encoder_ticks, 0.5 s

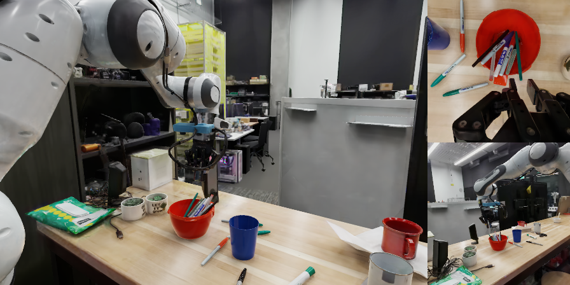R joints -2 29 14 -87 -6 103 12, 625 102 159, -23 -3 -97, -2 100 -2, 24. Camera -50 -390 437, 83 53 -19, 54 -84 0
2027,2382,2202,1061,1980,3220,2181,24

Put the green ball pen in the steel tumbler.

2032,2434,2207,1151,1986,3167,2169,24
